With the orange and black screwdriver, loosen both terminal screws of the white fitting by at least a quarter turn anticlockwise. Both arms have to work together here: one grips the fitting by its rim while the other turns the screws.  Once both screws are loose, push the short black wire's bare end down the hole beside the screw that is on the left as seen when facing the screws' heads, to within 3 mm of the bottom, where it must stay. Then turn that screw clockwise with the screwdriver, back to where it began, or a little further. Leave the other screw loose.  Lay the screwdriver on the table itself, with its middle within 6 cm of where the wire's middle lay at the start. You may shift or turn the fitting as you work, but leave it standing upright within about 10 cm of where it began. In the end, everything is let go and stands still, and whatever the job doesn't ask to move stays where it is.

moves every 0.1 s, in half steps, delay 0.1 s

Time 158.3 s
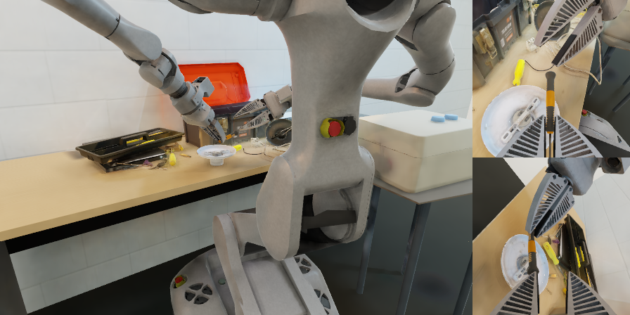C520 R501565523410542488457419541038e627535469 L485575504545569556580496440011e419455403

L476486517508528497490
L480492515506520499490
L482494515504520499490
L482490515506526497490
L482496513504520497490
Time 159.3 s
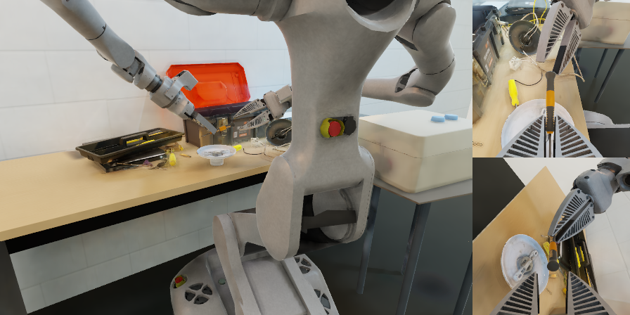C520 R501565523410542488457419541038e627535469 L479570510566563541554499416011e421456411

Le495508493
L495508497
L495508495
L498504498
hold
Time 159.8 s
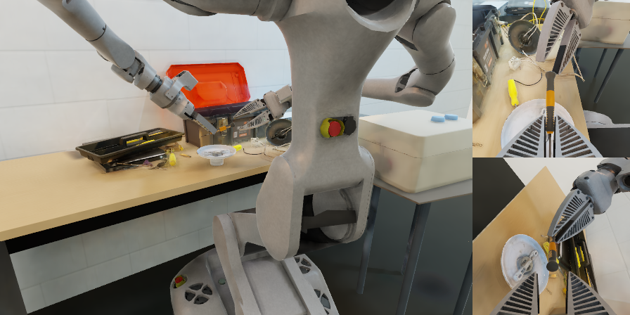C520 R501565523410542488457419541038e627535469 L479570510566563541554499416011e421457411

hold
hold
hold
R495502497
R491504495
R482506490
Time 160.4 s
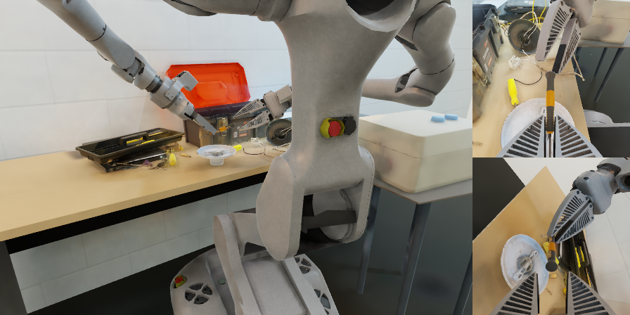C520 R500565522410542488457419541038e627535469 L479570510565563541554499416011e421457411

R476508487
R472508486498502502500
R476510487
R478510485498500500495
R475510483500500500495
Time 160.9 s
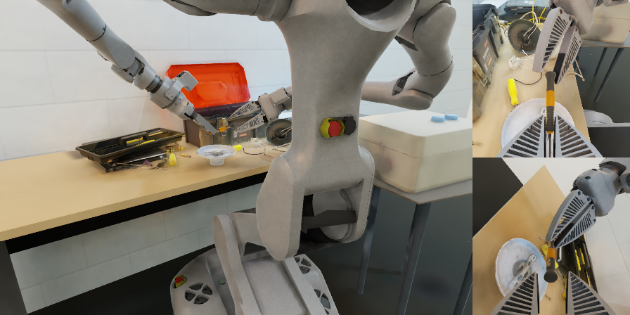C520 R495567520410541489458419541037e625537468 L479570510565563541554499416011e421457411

R473508484
R473506482
R480506487
R480506487498500500493
R476508485498500500493
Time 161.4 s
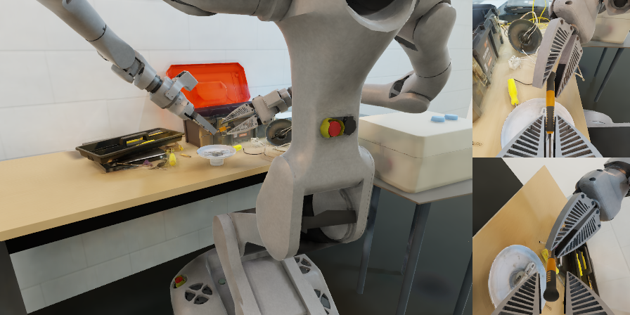C520 R489568517410541489458419541030e623539467 L479570510565563541554499416011e421457411

R473506482
R478504487
R484502490
R489502491
R493502495
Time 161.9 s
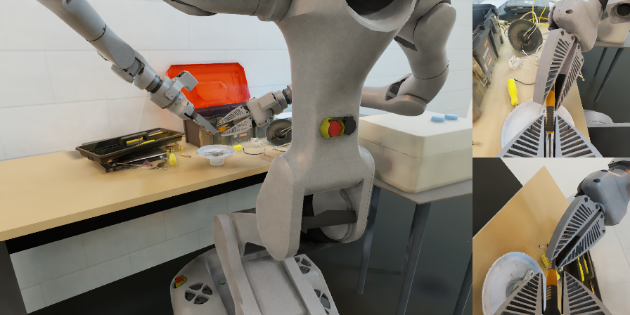C520 R485569514410541488458419541026e621541466 L479570510565563541554499416011e421457411

R495504497
R498504498500502500474
R500502498500502500474
R500500498500500502486
R500498498500500502486
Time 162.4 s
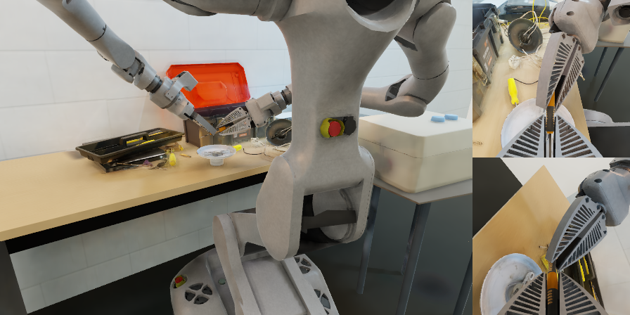C520 R484570513410541489458419542015e621541466 L479570510565564541554499416011e421457411

R500498500500500500486
L500500500502498500514
L500500500502500500514
L500498500500500500512
hold
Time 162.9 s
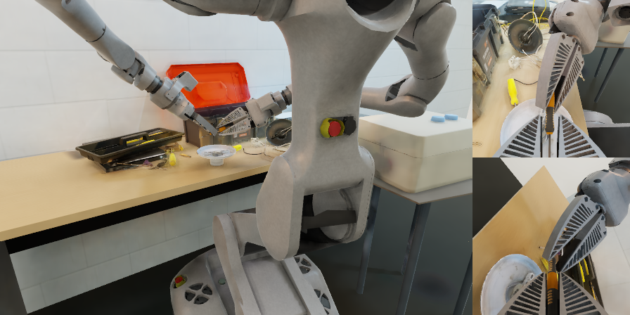C520 R484570513409541489458419541015e621541466 L479570510565563542554499416022e420458410

hold
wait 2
L491492495
L484484490
L487486494
R511498507 L487490492503506506500
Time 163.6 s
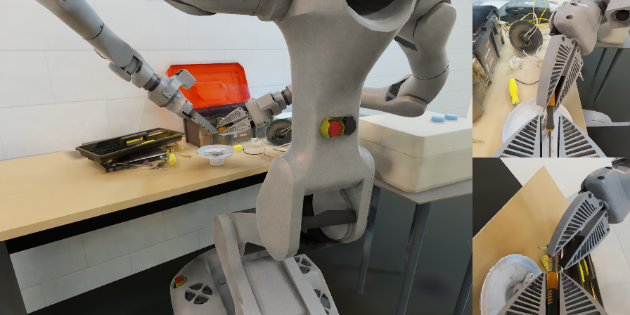C520 R484570513409541489458419542015e621541466 L477568509565563542555499416022e420456409

R520496511 L484492486504512512500
R520498511 L487492492503508508500
R522500511496504499490 L493498495504512512500
R526500512491506495490 L493508493504518518500
R526504511491506495490 L497504494504518516500
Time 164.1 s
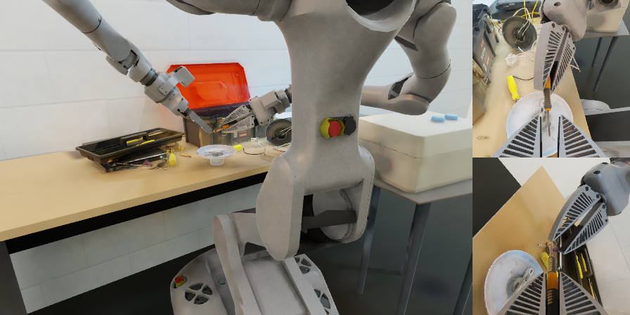C520 R489568516410541489459421545015e623539466 L474568507562569536545506411022e421454408

R525506507483512492490 L497506494507522519500
R527508504474516488490 L495508493508526525500
R529512502469518484490 L497508492508528525500
R529512502469520484490 L499508490508530525500e510486513
R531512502471520484490 L498512488508530527500e510488513
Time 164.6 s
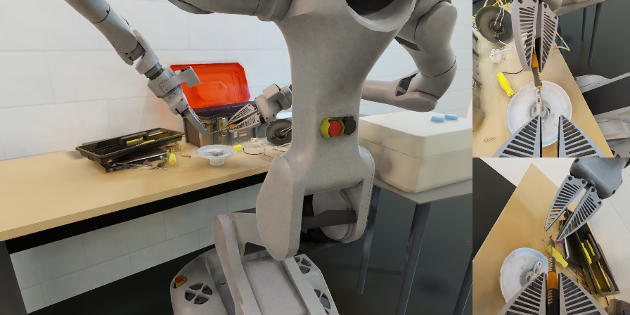C520 R494568518412548492459436566015e628537465 L473570506554579528522519404022e424449412

R531514502471520484490 L498514488506528525500
R529512502470520486490 L496514488506528527500
R529510502470520486490 L497510490508530527500
R529510502469520484490 L497512492508530527500
R529510502469520484490 L497514496508528525500
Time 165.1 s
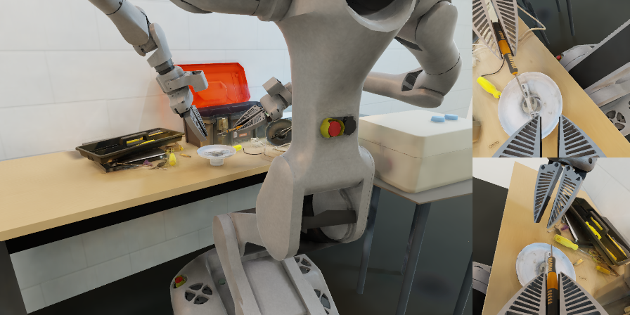C520 R501571518418557492466462586015e631535466 L472573503540589521492526404022e427445416

R517502506482514490490 L500510498504516516500
R515502506487512492490 L500512500504514514500
R517502504483512492490 L496518501506518517500
R517502506483512492490 L500518500504518518500
R515500506485512492490e502484516 L500516500504516516500
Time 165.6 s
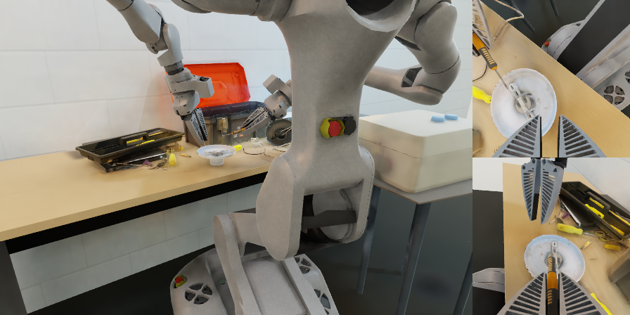C520 R505572518421561492473478594015e631533468 L472576502531593519475527407022e431442420

R513500504485510492490e503482518 L500516502504514514500e508502513
R515502506487510492490 L500516502504514512500e506504511
R513500508489510493490 L502518498502512512500
R509502505491506495490 L501512496501508508500
R506500503489506495490 L502510498503508508500
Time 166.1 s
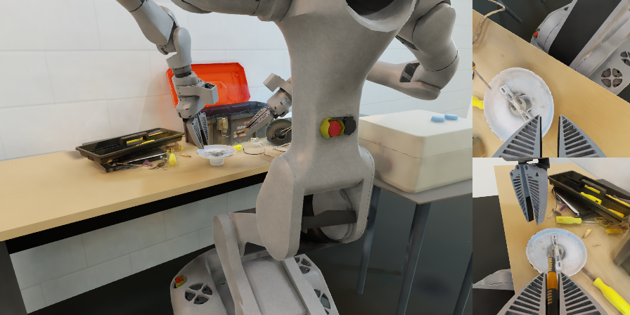C520 R508572519425565491480491598015e630531471 L472579503522596519461526412022e433441423

R508502503487510494490 L498512502503508508500
R508504501487510494490 L500510502503510508500
R506502501487508494490 L500510502503508508500
R504500501489506495490e500486514 L500508500501506506500
R502502502483512492490e491486519 L500506500
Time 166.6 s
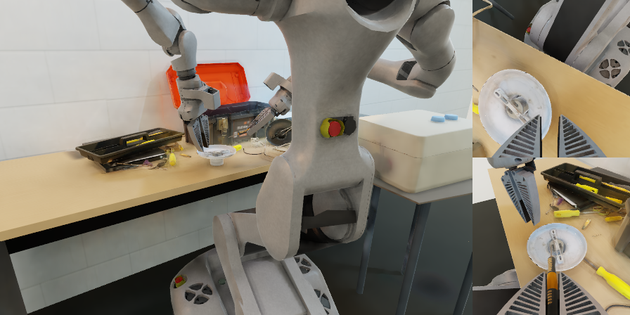C520 R510573519427567488487503599015e628530473 L472581503518596519454526415022e435440425

R506504511476518487490
R501504510476518487490
R495500505479516491490
R494500501481514493490
R494504501481514491490
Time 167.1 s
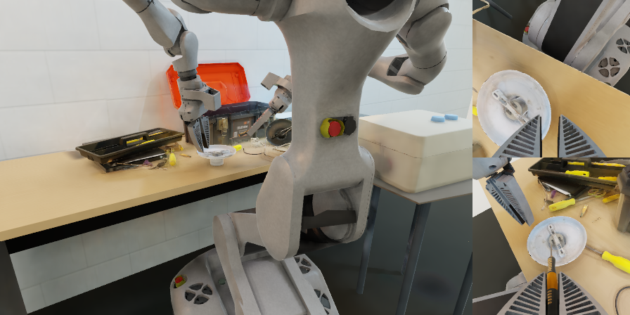C520 R511574519432571484502524597015e622527479 L472582503517597519453525416022e436440426

R494504503481514491490
R492502503481514491490e475482526
R492504503481514491490e477480525
R498500512482514490490
R495500509483514492490
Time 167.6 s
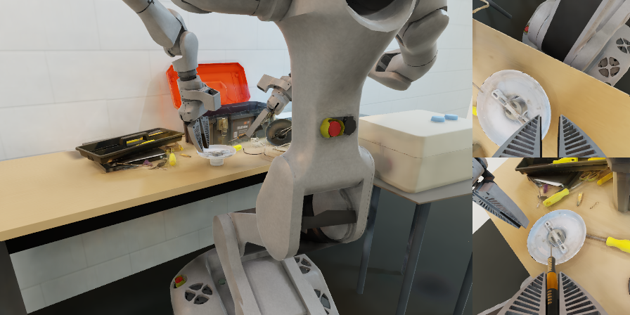C520 R510575519436574479516540590015e615524485 L472582503517597519453525416022e436440426

R494502503481512493490
R494504501481512491490
R497502506491508493490e499466522
R503492522502506498490
R502496514
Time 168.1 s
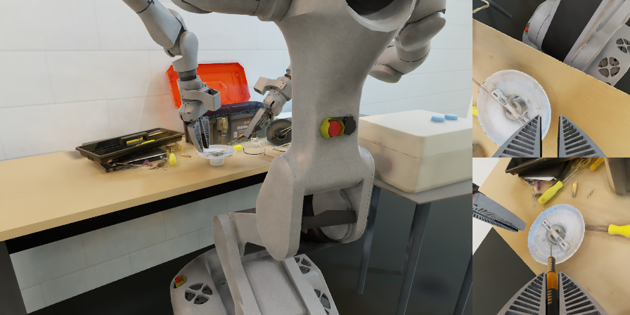C520 R509576518438574474525550583015e611521489 L472582503517597519453525416022e436440426

R501502506
R501502506
R501502504
R501502504
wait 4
L503510504
L503522506
L503522506
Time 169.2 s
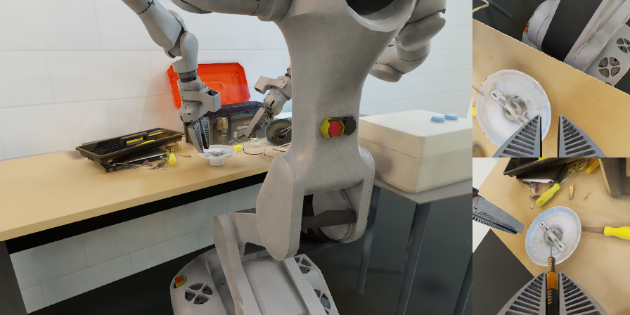C520 R509576519438574475525549583015e612520489 L473584503517597519453525416022e436441427

Re513480508 L503522506500500500496
Re518474510 L501524508
R502492512 L501518506
R498496502 L501512506
R499500494 L501512506
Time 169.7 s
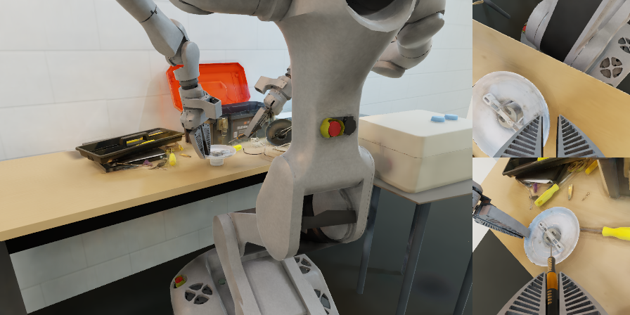C520 R509576520438574476526549583015e614517490 L473589504517597519452525416019e437444430

R499502494e513480506 L499508504
R499502496e511480507 L499502504
R500494512 L499498504502498500481
R498498502 L499498504502498500481
R499504496 L498498502500500500494
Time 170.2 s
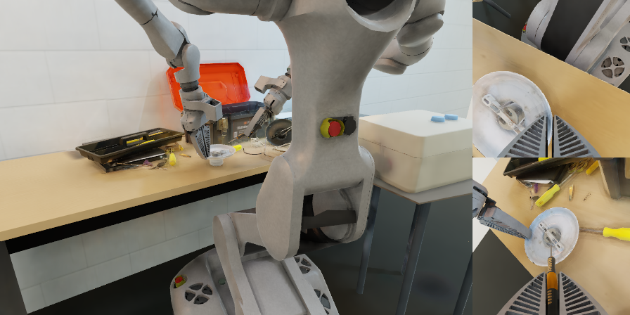C520 R509575520438574475525549583015e615515490 L473590504517597519453525416007e437445431

R501502496 L498498500500500500494
L498500500500500500494
L494498503500510500494
L491494505500520500494
R494506499 L487496506498524500494
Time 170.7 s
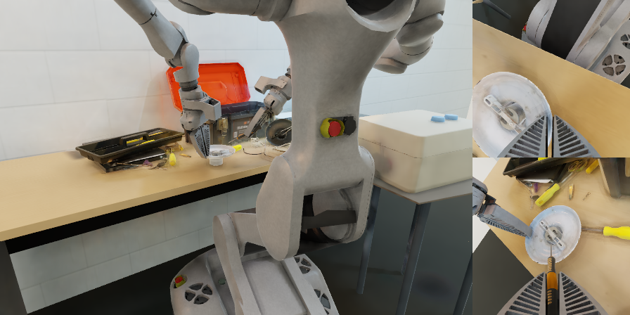C520 R509576519438574475526549583015e615515490 L473589505518596519449526418006e437445431

R488510500e501484508 L489498506498524500494
R486510500e499482508 L491502505500522500495
R490496514504502499490 L494502501500514500495
R491498509 L498504500498512500495
R490506499 L498506502498512500495
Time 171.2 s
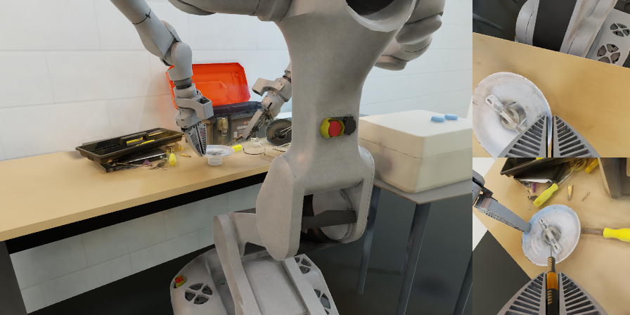C520 R507578520438575476526548583015e615513492 L470589507520597516435525428006e437447432

R490506499e499484506 L498508502500512498495e497514506
R490506499e503480508 L498506500500510498495e497514505
R491496511502502500490 L500506498498508498495
R493498509 L499506496
R496506501 L501504496
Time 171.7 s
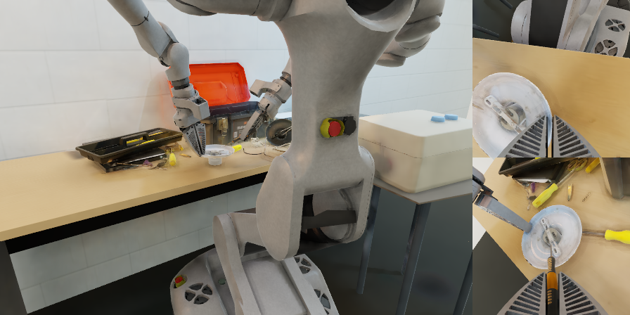C520 R505579520439575476527548583015e615511493 L469589509522597514430526433006e437448434

R494506497 L501504496
R495506497e505486503 L501504496
R495506497e507484505 L503504495
R495496511 L503502495
R495498509 L501502496
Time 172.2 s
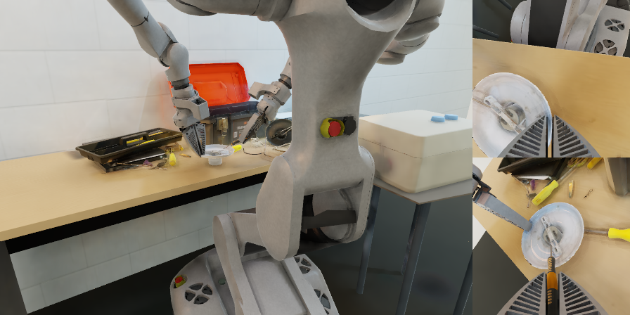C520 R504580519439575476527549583015e614510493 L469589508522597514430526433006e438448434

R498504500 L501502496
R496504499 L501502496
R496506499 L501502496
R496506499e503488504
R496506499e505486503
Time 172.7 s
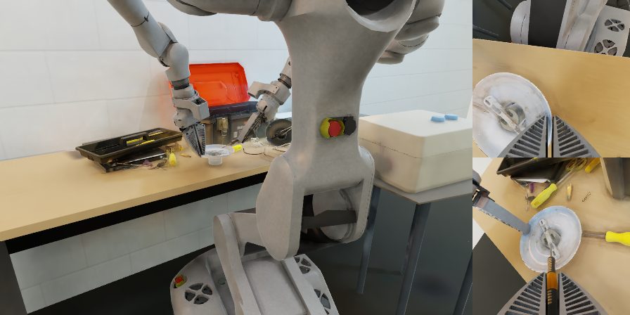C520 R503582518439575475527549583015e614509494 L469589508522597514430526433006e438448434

R493496507
R495498507
R496502501
hold
hold
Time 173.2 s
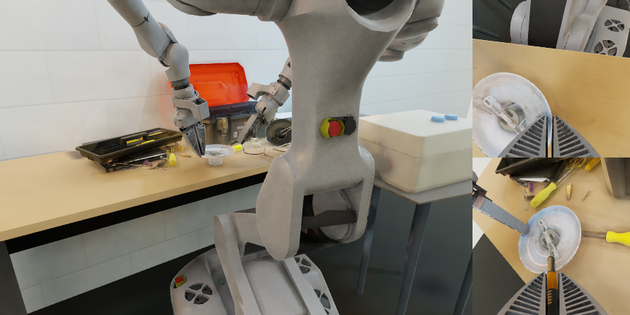C520 R503582520439575476527549583015e614508494 L470589508522597514430526434006e438449434

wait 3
R498502500
R496502503500498498490
R494502503
R494502503500496498490
R498504502
R496502503
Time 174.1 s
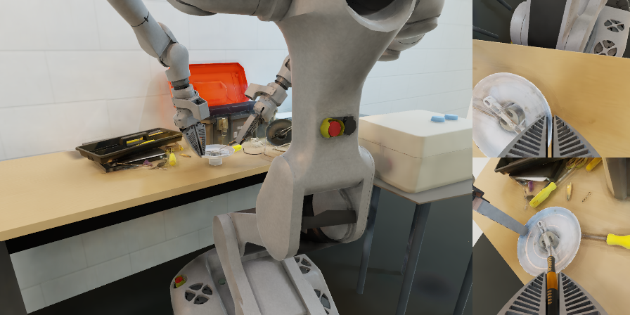C520 R501582520440576475526548584015e611507495 L470589508522597514430526434006e438449434

R496502501500496498490e491484507
R498502500e489482510
R491490507
R490494503498498500490
R494500499
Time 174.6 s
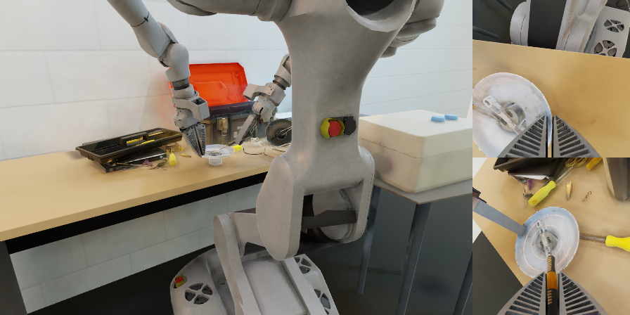C520 R501583521441576474525548584015e609505496 L470590508522597513430525434006e438449434

R494502501
R496504501
hold
R498502498
hold
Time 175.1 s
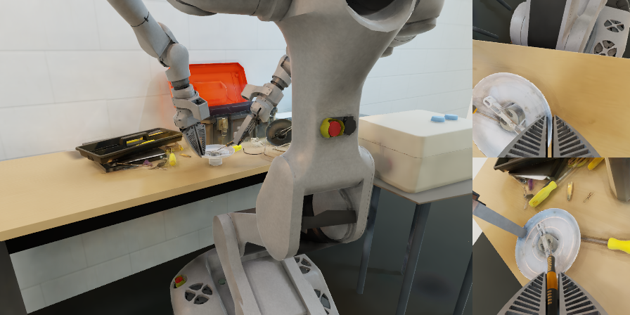C520 R499583521442576473525549584015e607505497 L470590508522597513430525434006e438449434

hold
Re502490502
Re502490502
R497494506
hold
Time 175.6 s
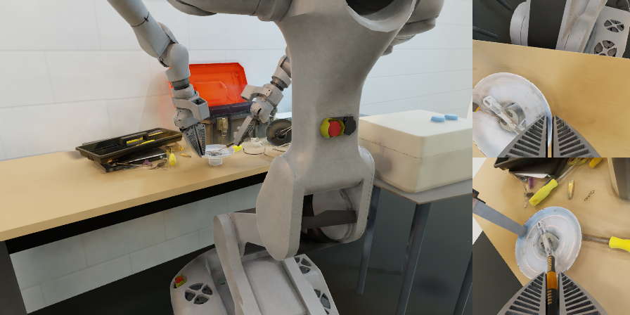C520 R499583521442576473525549584015e607504497 L470590508522597513430525434006e438449434

hold
hold
hold
hold
hold
hold
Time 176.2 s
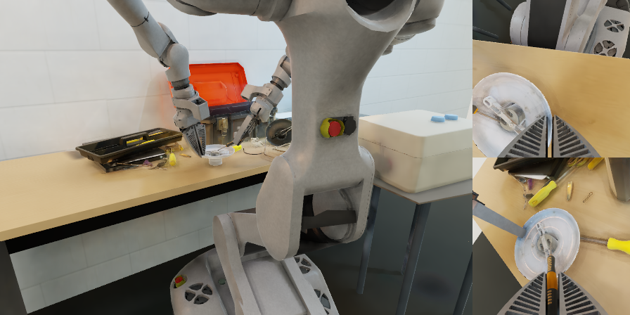C520 R499584521442577473525549584015e607504497 L470590508522597513430525434006e438449434

R499500496500498500490
R499500494
R499500496
R500502498
R498504498
R498504500
R498502498
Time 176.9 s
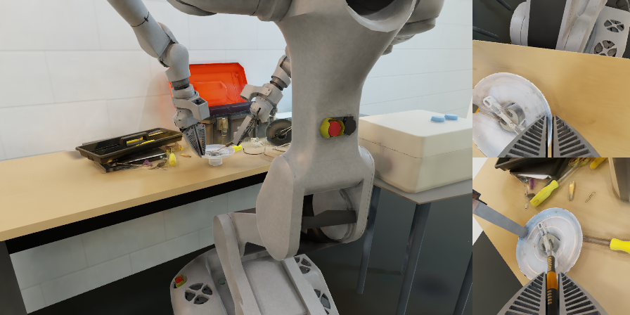C520 R498583521442576472524549584015e607504497 L470590508522597513430525434006e438449434

R500502500
R500502502
R500502502
R500502502
R501502504e495490505
R501504504e495490505
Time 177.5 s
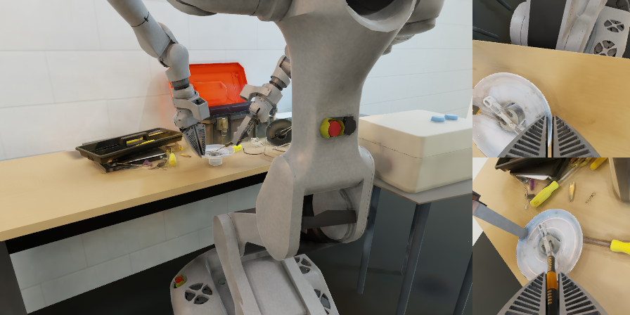C520 R498584521442576472524549584015e606504497 L470590508522597513430525434006e438449434

R497496505
R496496503
R500500500
R500500498
hold
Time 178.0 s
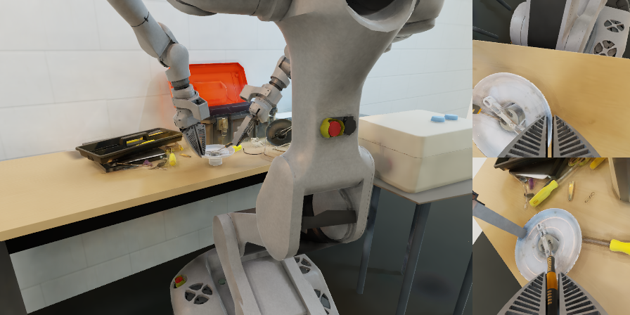C520 R498584521442576472524549584015e606503498 L470590508522597513430525434006e438449434

R500500498
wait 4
R500500498502498500490
R500500500506496499490
R500500500514492500490
R500500502520488501490
